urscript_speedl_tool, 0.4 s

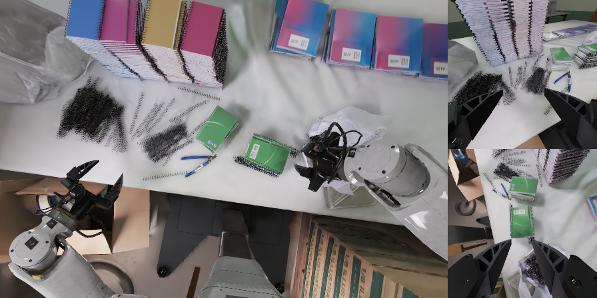R 206 693 2, -37 92 9, 42 8 90, 40. L -349 770 -30, 38 59 71, 87 4 -49, 90. Camera 931, -1 100 4, 100 1 0

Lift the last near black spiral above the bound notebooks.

speedl(in_tool([-0.003, -0.002, 0.002, 0.00, 0.00, 0.00]), a=5) # right
rq_move(141) # right
speedl(in_tool([0.000, 0.009, 0.020, -0.11, -0.04, 0.14]), a=5) # left
rq_move(0) # left
